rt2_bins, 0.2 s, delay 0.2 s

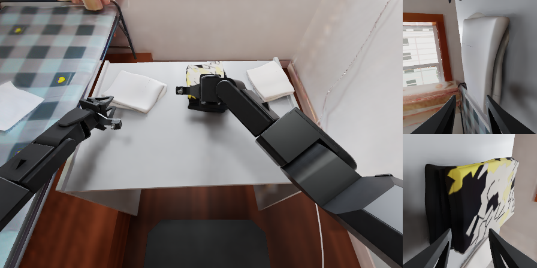R 675 0 90, 67 0 -74, 74 -2 67, 49. L 636 349 75, 89 -32 -34, -31 12 -94, 39. Base. Camera 219 27 572, 50 0 -86, 0 -100 0

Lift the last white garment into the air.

0 117 128 138 126 130 128 128 128 128 128 128 128 128 154 128 128 128
